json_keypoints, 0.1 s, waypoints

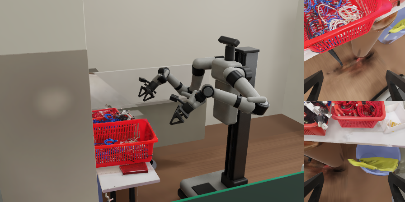R 506 -291 156, 72 -1 -70, 0 -100 1, 89. L 518 212 194, 57 -42 -71, -59 -81 0, 89. Base. Camera 1239 1645 886, -36 -87 -34, -92 38 0
{"right": {"points": [420.4, -289.8, 239.7, 506.6, -236.3, 155.5, 506.1, -345.3, 156.3]}, "left": {"points": [449.4, 261.4, 279.0, 485.9, 167.3, 194.2, 549.9, 255.7, 193.9]}, "base": [0.0, 0.0, 0.000]}

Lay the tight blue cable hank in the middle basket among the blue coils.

{"right": {"points": [420.4, -289.6, 239.9, 506.9, -236.5, 155.8, 506.5, -345.5, 157.2]}, "left": {"points": [448.5, 261.6, 278.8, 486.4, 168.0, 194.0, 549.8, 256.9, 194.5]}, "base": [14.5, -4.0, 0.000]}
